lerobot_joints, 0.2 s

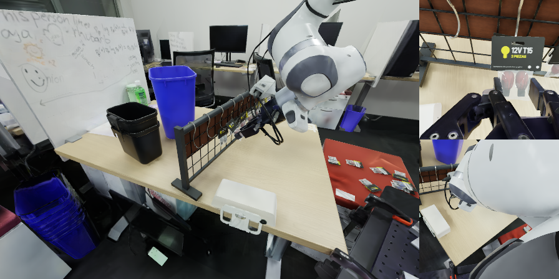R joints 43 14 -27 -134 136 165 42, 564 122 160, 64 28 -72, 40 -91 0, 37. Camera 229 513 460, 67 -51 -54, -61 -79 -1
{"j1.pos": 42.5, "j2.pos": 14.0, "j3.pos": -27.2, "j4.pos": -134.2, "j5.pos": 135.8, "j6.pos": 164.9, "j7.pos": 41.9, "grip.pos": 42}

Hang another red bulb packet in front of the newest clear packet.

{"j1.pos": 42.4, "j2.pos": 15.9, "j3.pos": -27.2, "j4.pos": -133.2, "j5.pos": 136.4, "j6.pos": 164.0, "j7.pos": 42.1, "grip.pos": 30}
